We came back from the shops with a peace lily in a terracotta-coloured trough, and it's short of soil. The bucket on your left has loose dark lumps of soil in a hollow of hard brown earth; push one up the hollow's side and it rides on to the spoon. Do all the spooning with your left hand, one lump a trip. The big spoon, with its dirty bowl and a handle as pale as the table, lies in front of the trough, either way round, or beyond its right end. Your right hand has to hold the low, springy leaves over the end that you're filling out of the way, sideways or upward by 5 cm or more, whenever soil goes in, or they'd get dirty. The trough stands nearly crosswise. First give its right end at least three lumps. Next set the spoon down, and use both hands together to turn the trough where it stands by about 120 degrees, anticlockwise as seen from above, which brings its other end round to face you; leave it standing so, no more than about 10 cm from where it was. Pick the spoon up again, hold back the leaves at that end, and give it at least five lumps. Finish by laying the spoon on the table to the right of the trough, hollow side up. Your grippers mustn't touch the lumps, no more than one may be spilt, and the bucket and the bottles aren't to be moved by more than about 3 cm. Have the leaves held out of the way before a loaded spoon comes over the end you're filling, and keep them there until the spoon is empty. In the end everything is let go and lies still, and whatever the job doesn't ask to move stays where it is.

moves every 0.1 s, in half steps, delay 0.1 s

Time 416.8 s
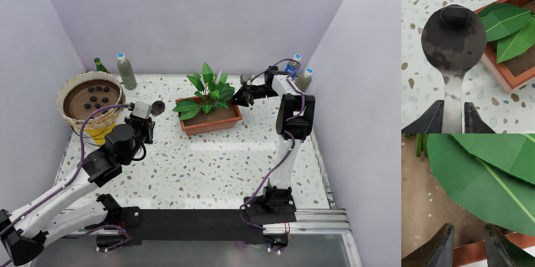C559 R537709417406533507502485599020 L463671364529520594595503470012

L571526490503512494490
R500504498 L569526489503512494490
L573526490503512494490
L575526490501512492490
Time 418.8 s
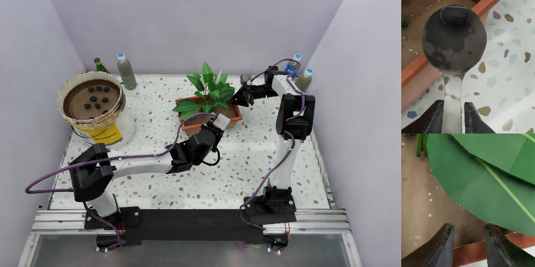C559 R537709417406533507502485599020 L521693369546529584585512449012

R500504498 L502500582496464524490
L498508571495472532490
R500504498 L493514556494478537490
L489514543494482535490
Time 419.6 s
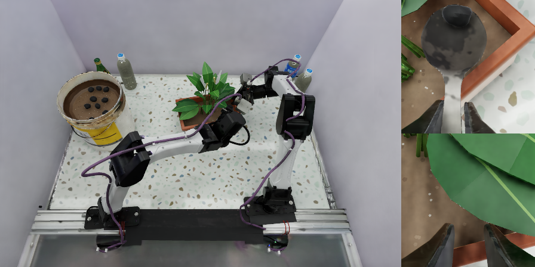C559 R537709417406533507502485599020 L530697385525541588586532460012

L477510518496496534490
R500504498 L475508516498498536490
R500504498 L479506519498500538490
R500504500 L479502517500498535490
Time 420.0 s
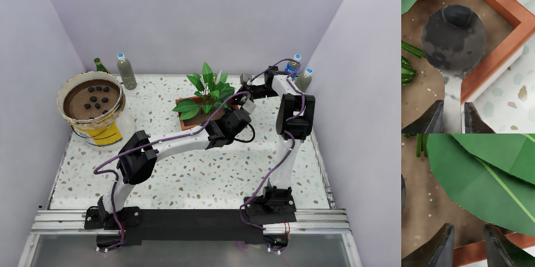C559 R537709417406533507502485599020 L531700387521546586581541458012

R500504498 L475498514503502541490
R500504498 L472494511506506550490
R500504498 L472490509509510556490
L475486506510512559490
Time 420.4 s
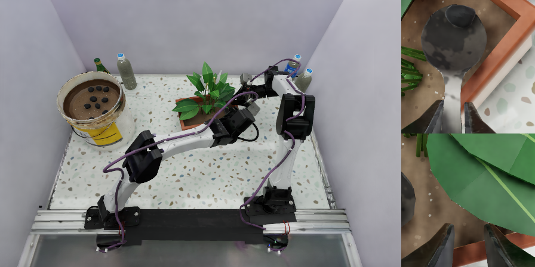C559 R537709417406533507502485599020 L531701389518549585571553454012

R500504498 L475488504510514561490
R500504498 L475488504512514563490
R500504498 L479486503512516563490
R500504498 L480486501511516565490
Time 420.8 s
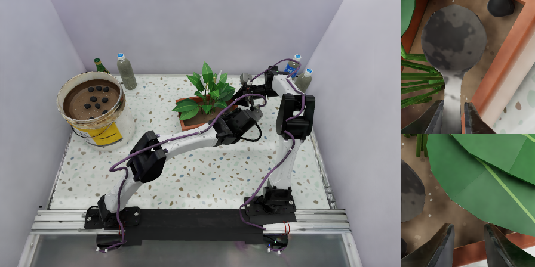C559 R537709417406533507502485599020 L531701390514550585552569451012

R500504498 L480484501511516565490
L477482502511516565490
L477482502511516565490
R500504498 L477482502511516565490
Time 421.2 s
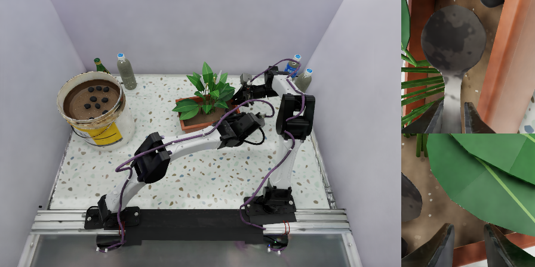C559 R537709417406533507502485599020 L531702390511550586527581449012

R500504498 L479482503512514561490
L482482501513514557490
R500504498 L482482501511508544490
L482482501509502530490
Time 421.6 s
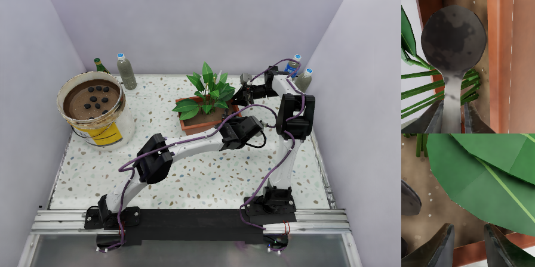C559 R537709417406533507502485599020 L531702390509550586502587450012

R500504498 L482486501507496519490
R500504498 L481488503506494515490
L482490501506494513490
R500504498 L482488501504494511490
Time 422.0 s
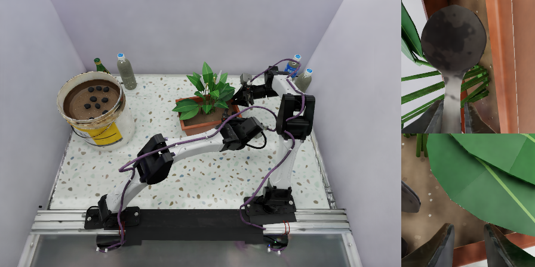C559 R537709417406533507502485599020 L531701390508549587495587451012

R500504498 L484486499505494509490
R500504498 L488488500503496507490
L492490501
R500504498 L496498499
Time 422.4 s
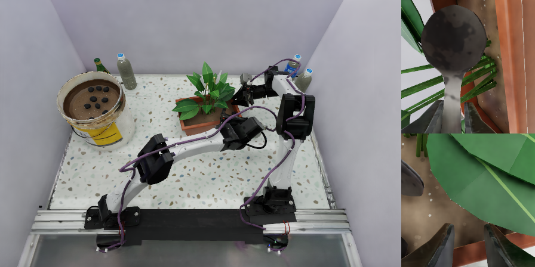C559 R537709417406533507502485599020 L529700390504547588493588453012

R500504500
R500504498
R500504498
hold
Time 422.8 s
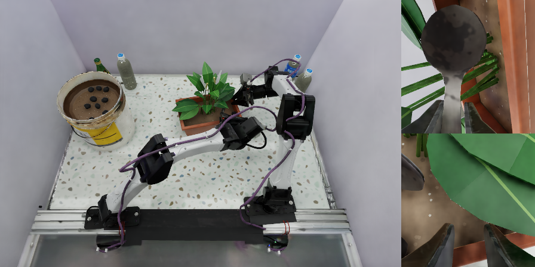C559 R537709417406533507502485599020 L529699390503547588492588453012

R500504498 L492488485501494484490
R500504498 L483472471501490470490
R500504498 L469460454501486458490
R500504498 L461440443503482446490
R500504498 L459418432505484434490
R500504500 L462414425505486426490
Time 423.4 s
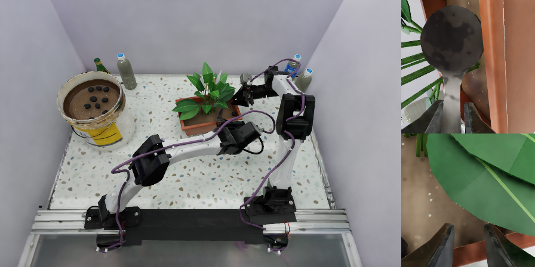C559 R537709417406533507502485599020 L524699384503548588502588452012

L472436440504490440490
L478454439502496443490
R500504498 L479472435497500447490
L475486431496504453490
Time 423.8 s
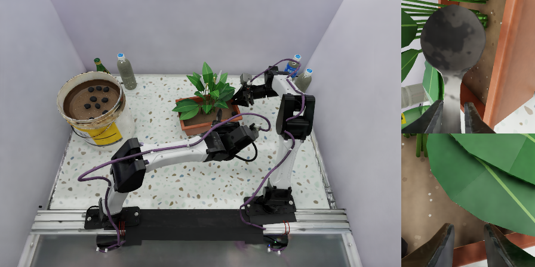C559 R537709417406533507502485599020 L520690373512545589524585454012

L470474428493504448490
R500504498 L474462427492506440490
L475466435491506444490
L460464449489504445490
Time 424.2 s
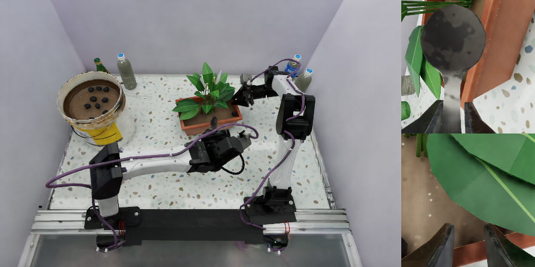C559 R537709417406533507502485599020 L513688362520544588536580452012

L450464461487502447490
L441470466486500449490
L436466481485498455490
R500504498 L432464496485494459490
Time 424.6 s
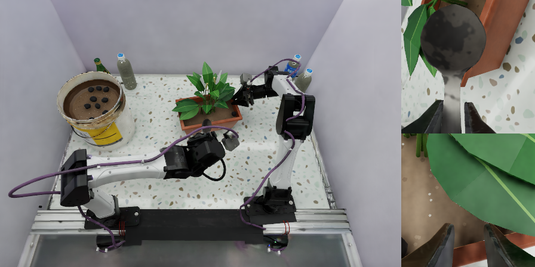C559 R537709417406533507502485599020 L504681356528541587550571450012

L427468512482492464490
R500504500 L446492509484494477490
R500504498 L446498507483496483490
L446500505482498485490
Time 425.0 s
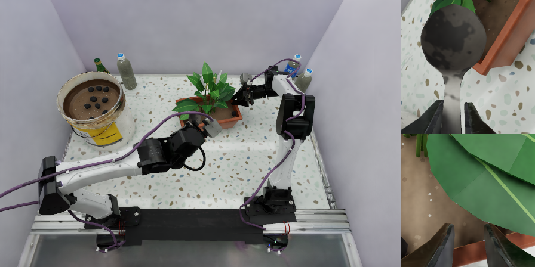C559 R537709417406533507502485599020 L493672358529539587564560452012

R500504498 L431494511481496482490
L418480514482492477490
R500504498 L419472512482494475490
L425472510480496474490
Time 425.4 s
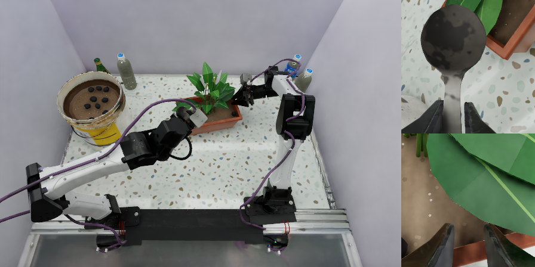C559 R537709417406533507502485599020 L481669362526542587570554453012

L459482503483500479490
R500504498 L465476504486502477490
R500504498 L462470506486502475490
R500504498 L445462513485498471490
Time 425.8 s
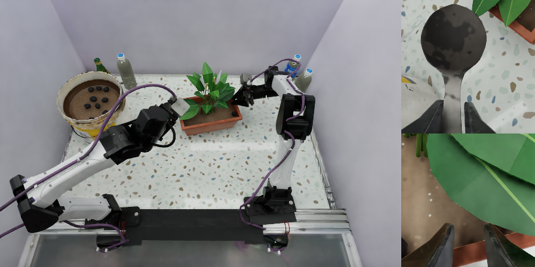C559 R537709417406533507502485599020 L470667364523546586575547454012

R500504500 L456462507490498474490
R500504498 L463460504490502474490
L463468504488502474490
R500504498 L449466514486500473490
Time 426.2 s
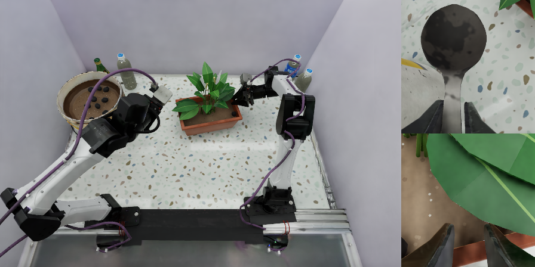C559 R537709417406533507502485599020 L460662367521549585581540457012

L435466521486496475490
R500504498 L442470519486498475490
R500504498 L450474520486502477490
L451486524483502481490
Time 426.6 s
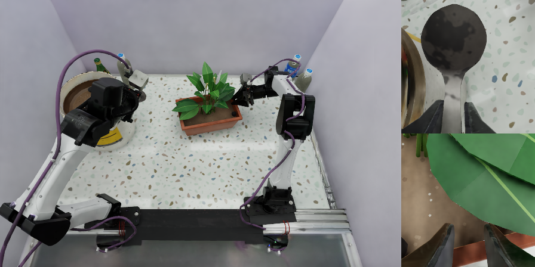C559 R537709417406533507502485599020 L445656371515552584589530466012

L451492528480504484490
R500504498 L450494530482504485490
R500504498 L448496532482502487490
R500504498 L448498532482502487490
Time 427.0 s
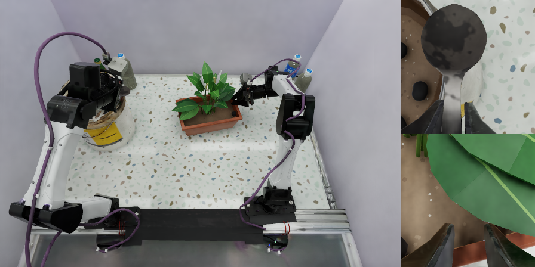C559 R537709417406533507502485599020 L431655376509559580593523472012

R500504498 L450498532484502487490
R500504498 L448500534484500487490
L446504533484500489490
R500504498 L448502534484500489490
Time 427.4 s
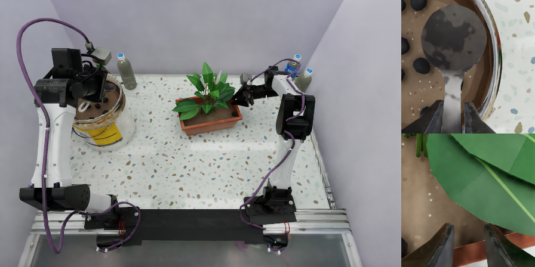C559 R537709417406533507502485599020 L418655382504566575596519478012

L447512536481500491490
L452520532479502490490
R500504498 L466524523481506491490
R500504498 L479534515483510493490
